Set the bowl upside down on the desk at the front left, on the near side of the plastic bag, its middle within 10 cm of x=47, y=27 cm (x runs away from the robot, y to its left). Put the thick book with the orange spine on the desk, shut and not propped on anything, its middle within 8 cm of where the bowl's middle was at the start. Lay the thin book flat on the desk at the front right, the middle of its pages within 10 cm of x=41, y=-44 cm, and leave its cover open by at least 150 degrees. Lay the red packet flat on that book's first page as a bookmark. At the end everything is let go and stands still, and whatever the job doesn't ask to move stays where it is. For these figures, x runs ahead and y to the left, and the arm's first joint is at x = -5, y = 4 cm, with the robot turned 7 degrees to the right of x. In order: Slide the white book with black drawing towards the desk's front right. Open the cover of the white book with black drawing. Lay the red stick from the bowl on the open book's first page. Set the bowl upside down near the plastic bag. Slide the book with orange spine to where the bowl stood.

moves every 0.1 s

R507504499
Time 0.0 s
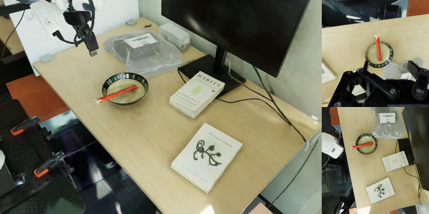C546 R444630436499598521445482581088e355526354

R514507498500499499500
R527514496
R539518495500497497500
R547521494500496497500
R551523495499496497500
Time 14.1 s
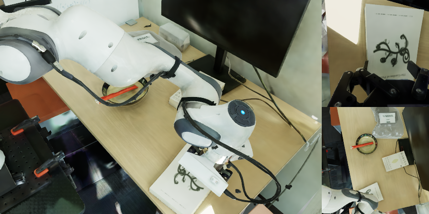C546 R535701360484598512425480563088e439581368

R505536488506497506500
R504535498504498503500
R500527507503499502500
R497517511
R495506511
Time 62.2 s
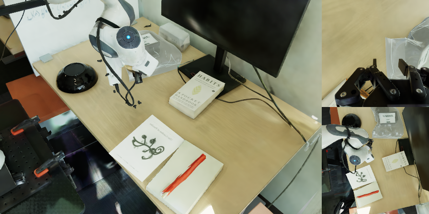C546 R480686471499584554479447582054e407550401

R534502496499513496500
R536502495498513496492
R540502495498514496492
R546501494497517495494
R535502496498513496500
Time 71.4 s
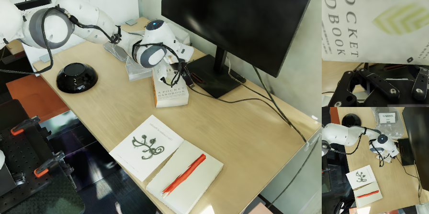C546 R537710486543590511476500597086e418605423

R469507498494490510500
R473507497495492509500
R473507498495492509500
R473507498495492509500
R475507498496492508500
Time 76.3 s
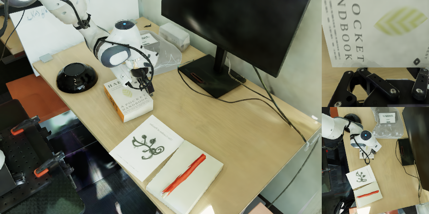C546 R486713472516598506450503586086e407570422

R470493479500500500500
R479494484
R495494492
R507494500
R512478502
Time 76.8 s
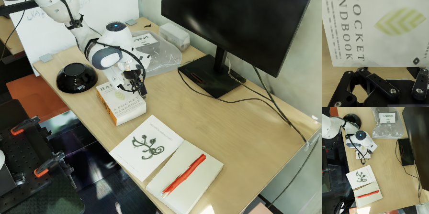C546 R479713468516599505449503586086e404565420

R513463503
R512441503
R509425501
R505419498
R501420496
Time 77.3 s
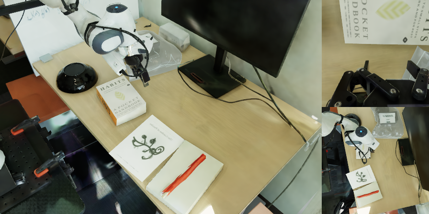C546 R483694471517598506447504585086e399556416

R499437494500503501500
R499453494500504501500
R500473494500505501500
R502486494499505500500
R503493496499505500500
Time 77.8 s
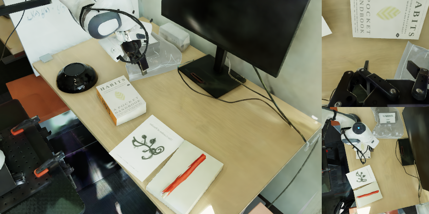C546 R481681470516599507446502584086e395548410

R504495497499505500500
R505494499500505499500
R506493499500505499500
R506493500500504499500
R504495501500503500500
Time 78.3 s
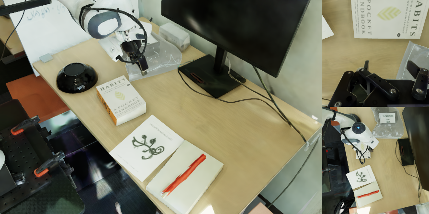C546 R482680469516598506449503586086e394548410

R503496501
R502498502
R502499502
hold
hold
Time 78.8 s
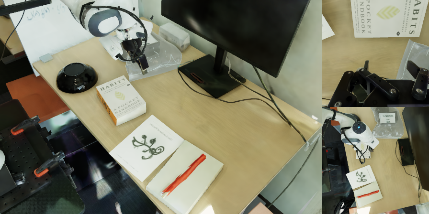C546 R482679469516598506450503587086e394547410

hold
hold
R501502500
hold
hold
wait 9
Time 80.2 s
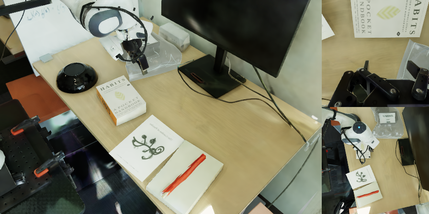C546 R482679469516599506450503586086e394548410

hold
hold
hold
hold
hold
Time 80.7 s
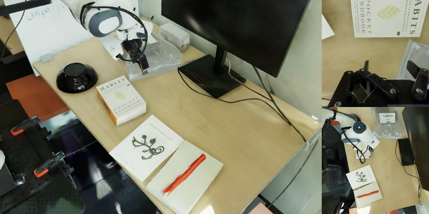C546 R482679469516599506450503586086e394548410

done
